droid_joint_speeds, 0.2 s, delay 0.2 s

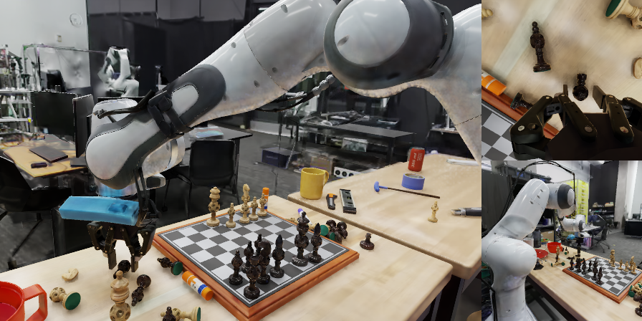R joints 12 36 10 -91 -8 127 75, 650 234 19, -2 -1 -100, 77 63 -2, 48. Camera 47 474 412, 71 -66 -24, -67 -74 6

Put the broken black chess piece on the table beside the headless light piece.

[0.02, -0.01, -0.01, -0.02, -0.02, 0.02, 0.02, 0.95]
